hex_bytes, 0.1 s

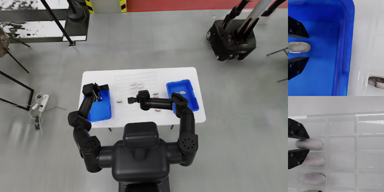R -7 1274 402, 1 100 0, -10 0 100, 22. L -423 1294 492, 0 100 0, 25 0 -97, 40. Camera 1328, 0 93 37, 100 0 0

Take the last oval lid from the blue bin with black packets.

80180981D800800800FFF8037FC8248008008009BB
